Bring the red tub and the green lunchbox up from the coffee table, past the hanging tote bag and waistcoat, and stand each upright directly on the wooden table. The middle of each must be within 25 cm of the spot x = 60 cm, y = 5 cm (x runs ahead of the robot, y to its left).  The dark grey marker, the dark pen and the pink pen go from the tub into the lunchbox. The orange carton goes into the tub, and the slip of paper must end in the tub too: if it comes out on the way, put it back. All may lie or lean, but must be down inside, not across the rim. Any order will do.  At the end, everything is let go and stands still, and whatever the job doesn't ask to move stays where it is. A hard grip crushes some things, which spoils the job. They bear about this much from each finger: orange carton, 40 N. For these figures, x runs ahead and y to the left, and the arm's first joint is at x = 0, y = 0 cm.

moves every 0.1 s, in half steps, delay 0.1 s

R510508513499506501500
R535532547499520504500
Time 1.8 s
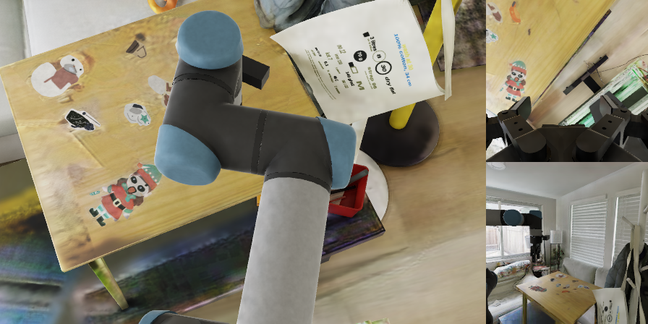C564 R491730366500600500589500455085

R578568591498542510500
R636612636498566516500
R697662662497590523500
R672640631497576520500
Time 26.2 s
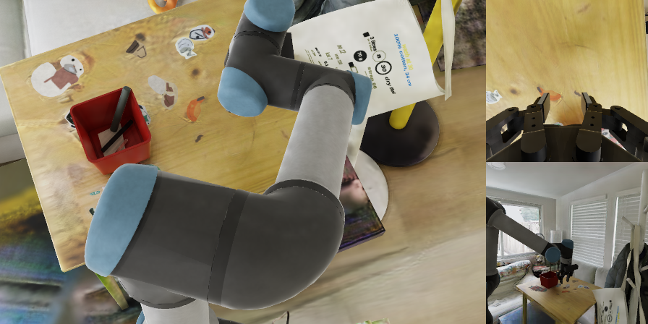C564 R502772417476597504506506400040

R747524516496538516500
R750524499497538517500
R751524485500538517500
R728522476501534516500
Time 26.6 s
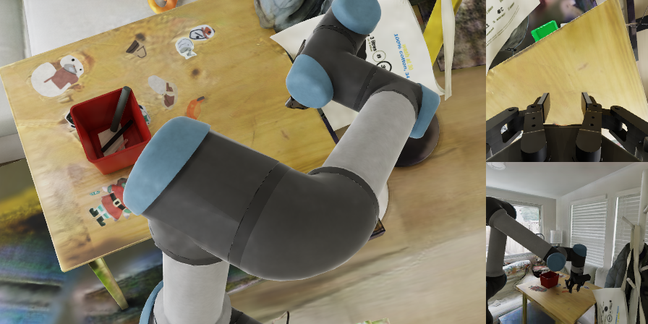C564 R532775419471595507489504401040

R677518475501528513500
R618514480500518508500
R571510487500510506500
R537508492500506503500
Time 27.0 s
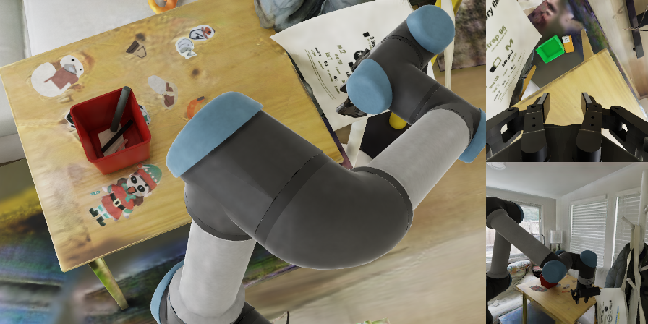C564 R552776416467594511478504402040

R518506496
R509506497
R504506499
R501506499
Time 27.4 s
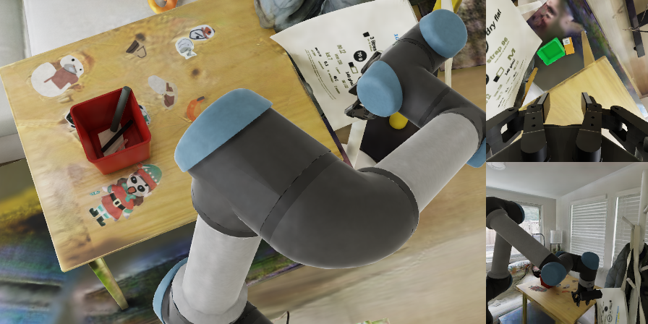C564 R554777416467594512477504403040

R501504499
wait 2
R506512500499500501500
R524546502496502507500
R552596499494504514500
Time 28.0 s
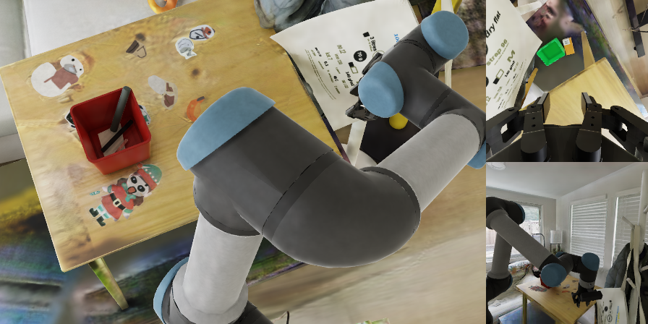C564 R555778415466594511477503403040

R582658495493508524500
R606718483493512532500
R589686483493512527500
R595724466493514532500
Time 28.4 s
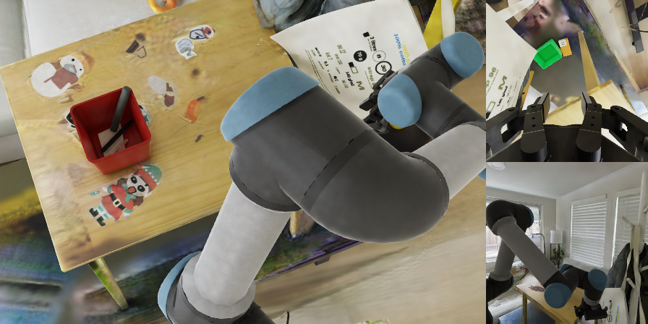C564 R565798415457590509473497404040

R591756447495518538500
R571710453497514531500
R564742434498518535500
R549758419500520537500
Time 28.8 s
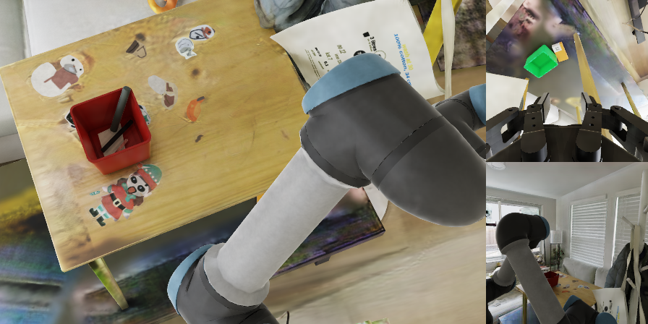C564 R575825409446583510468491406040

R535706433501516530500
R519718422502518531500
R505708419502518531500
R494694422502518528500
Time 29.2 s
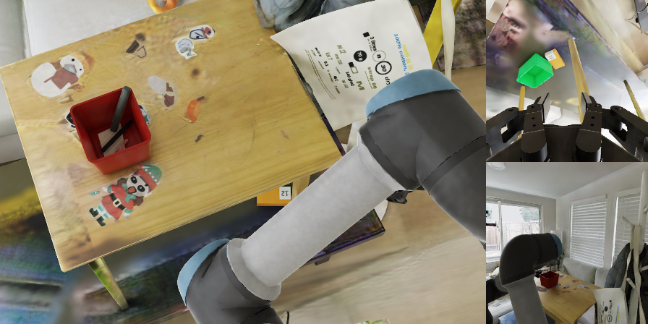C564 R578852400436575515463486408040

R489658435503514523500
R489608455503510517500
R493564473503506509500
R497532486
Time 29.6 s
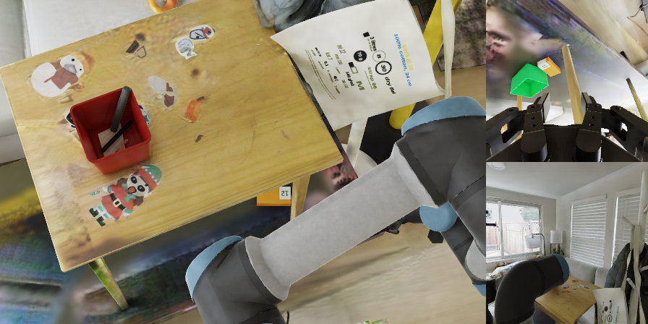C564 R577870392430568520459484410040

R500514494
R501506499
hold
hold
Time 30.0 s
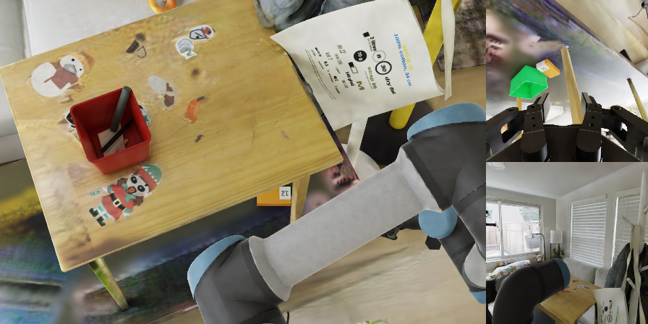C564 R577872391430568521458484411040

hold
R496508516503496500500
R480532554507484499500
R449568608516468499500
R405608663524450499500
R356642705531436500500
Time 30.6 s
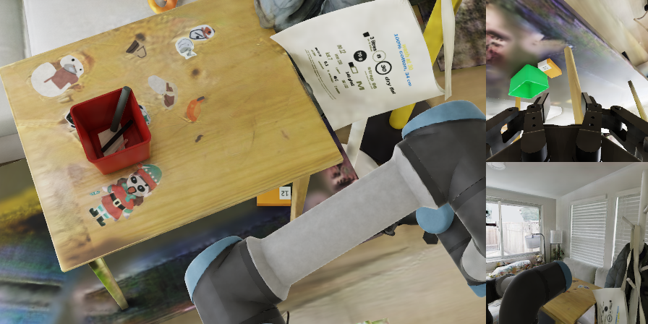C564 R574877399428568518465488407040

R371618668525446500500
R335630672530442502500
R373594622521458502500
R346602623523454503500
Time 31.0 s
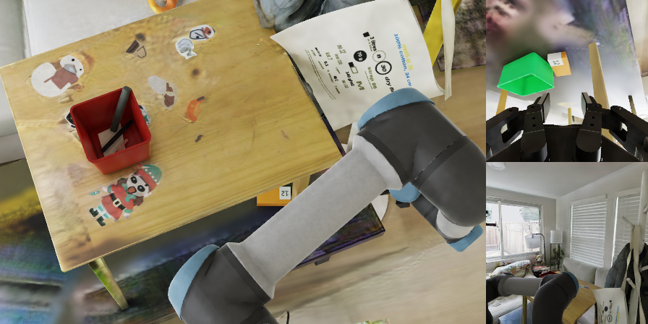C564 R558893421425566508489500401040

R337600611521456504500
R350588593518462504500
R385564565514472503500
R425540540508482503500
